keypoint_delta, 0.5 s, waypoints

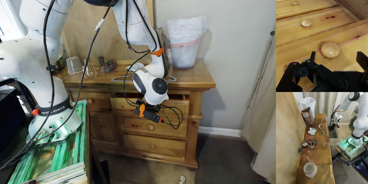R -4 501 712, -20 75 63, -88 -42 23, 85. Camera 347, -5 46 88, 99 11 0

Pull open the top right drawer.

R499533521496498502504502499
